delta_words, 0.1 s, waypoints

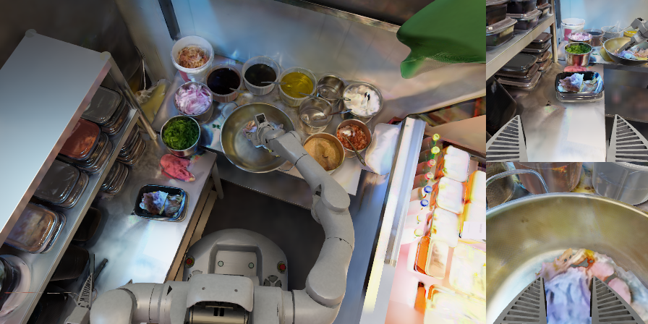R 49 1369 653, -21 83 52, 93 0 38, 62. L -431 1129 7, 11 57 82, 99 0 -14, 119. Camera 1407, 0 94 34, 100 0 0

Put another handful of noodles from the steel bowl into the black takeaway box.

R down 6 near 2 tipaway 0 open 1 L right 0 tipaway 1
